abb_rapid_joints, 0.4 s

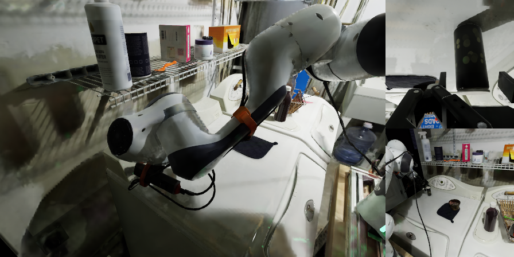R joints 20 50 28 -76 -59 84 144, 594 261 82, 11 -73 -68, 99 13 2, 65. Camera 287 661 505, 49 -69 -53, -80 -59 3
MoveAbsJ [19.6,50.5,28.4,-76.1,-59.2,83.6,143.9], vmax, fine, tool0;
g_MoveTo 65.3;

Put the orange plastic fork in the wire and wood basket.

MoveAbsJ [19.9,43.6,30.6,-74.6,-56.1,81.8,139.8], vmax, fine, tool0;
g_MoveTo 33.8;
